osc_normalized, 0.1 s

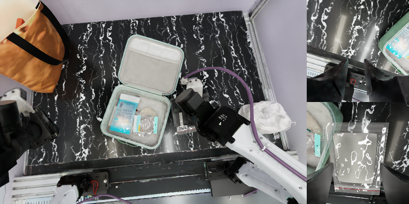R 230 -128 133, 41 9 -91, 11 -99 -5, 82. L 208 319 250, 45 17 -87, 36 -93 0, 30. Camera 146 3 768, 22 -2 -97, -9 -100 0

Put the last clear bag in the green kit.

[-0.004, 0.088, 0.000, 0.002, -0.003, -0.053, 0.04, 0.000, 0.000, 0.000, 0.000, 0.000, 0.000, 0.31]
